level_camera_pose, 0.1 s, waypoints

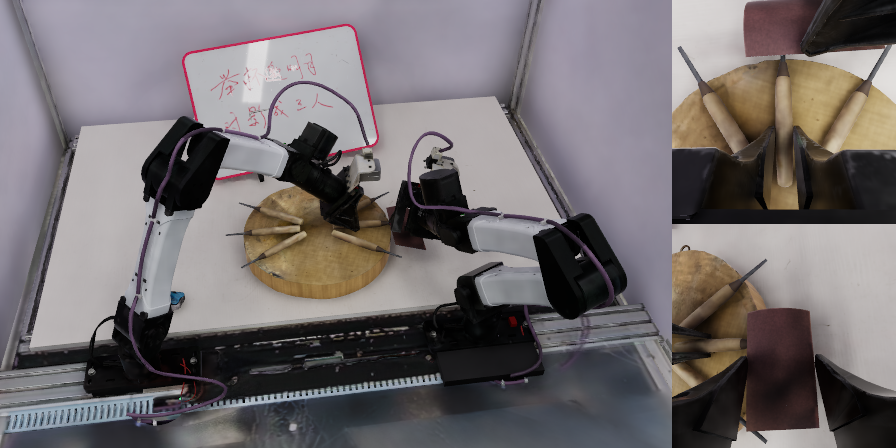R 148 964 1016, -24 50 83, 94 32 8, 66. L 41 977 1030, 76 64 5, 8 -1 -100, 15. Camera 1041, 0 69 72, 100 0 0
R537741504476550583594532508066 L510744508576564505508499400015

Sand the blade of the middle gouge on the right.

R536735522475532592594531514046 L507750504572570501508493401000
